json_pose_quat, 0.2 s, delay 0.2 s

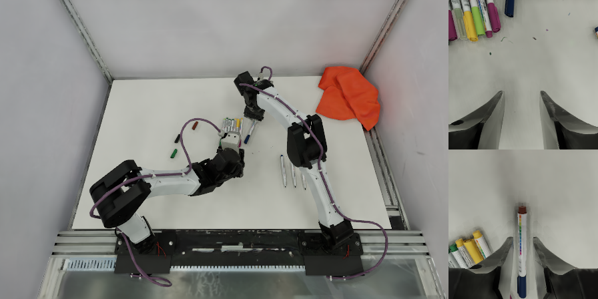R 492 -85 41, 44 -20 -87, -39 -92 1, 21. L 273 -6 71, 74 -38 -55, -33 -92 20, 34. Camera -165 10 949, 49 3 -87, 1 -100 -3
{"right": {"position": [0.492, -0.085, 0.041], "rotation": [0.056, 0.949, -0.190, 0.244], "gripper": 0.021}, "left": {"position": [0.273, -0.006, 0.071], "rotation": [0.167, 0.873, -0.104, 0.446], "gripper": 0.034}}

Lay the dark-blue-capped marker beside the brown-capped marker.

{"right": {"position": [0.494, -0.084, 0.023], "rotation": [0.056, 0.949, -0.191, 0.244], "gripper": 0.022}}
